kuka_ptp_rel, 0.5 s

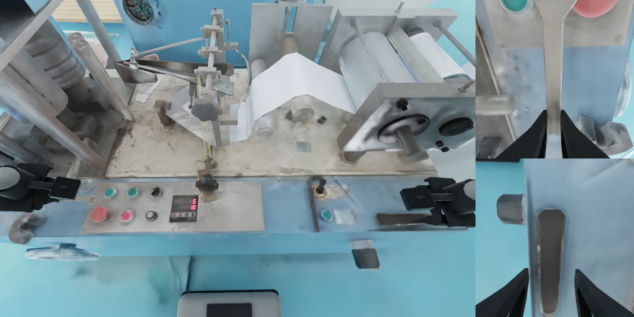R joints -40 75 -50 -76 -2 -16 -62, 389 -470 73, 1 15 -99, 100 -1 1, 40. L joints -45 70 -56 -90 -14 7 -59, 441 410 76, 8 7 -99, -100 6 -8, 11. Camera 263 -38 561, 50 -1 -87, -2 -100 0

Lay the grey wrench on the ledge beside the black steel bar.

R: PTP_REL {A1 -0.68, A2 1.98, A3 -1.66, A4 -7.15, A5 21.26, A6 -3.78, A7 -4.18}
R: GRIP(41.2)
L: PTP_REL {A1 -0.88, A2 5.05, A3 -1.51, A4 -14.62, A5 23.96, A6 -1.05, A7 4.12}
L: GRIP(0.0)
